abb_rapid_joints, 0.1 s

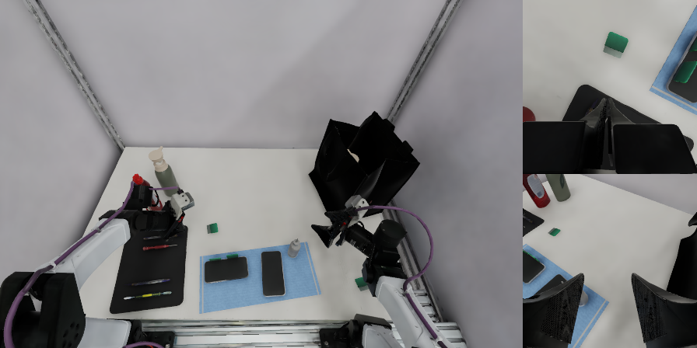R joints -10 59 20 27 -52 -5, 300 -224 173, 73 68 -12, 67 -74 -8, 64. L joints -3 85 51 -27 33 43, 320 219 84, 38 -57 -73, -82 -58 2, 0. Camera -49 -19 842, 62 -3 -79, -2 -100 2
T_ROB_R: MoveAbsJ [-9.9,58.6,20.3,26.7,-52.3,-4.7], vmax, fine, tool0;
T_ROB_R: g_MoveTo 63.8;
T_ROB_L: MoveAbsJ [-2.6,85.3,51.1,-27.0,33.0,43.3], vmax, fine, tool0;
T_ROB_L: g_MoveTo 0.0;

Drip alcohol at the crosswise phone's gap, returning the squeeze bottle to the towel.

T_ROB_R: MoveAbsJ [-20.3,69.7,17.6,39.0,-77.4,-13.4], vmax, fine, tool0;
T_ROB_R: g_MoveTo 64.4;
T_ROB_L: MoveAbsJ [-2.5,84.8,51.3,-26.3,33.4,43.3], vmax, fine, tool0;
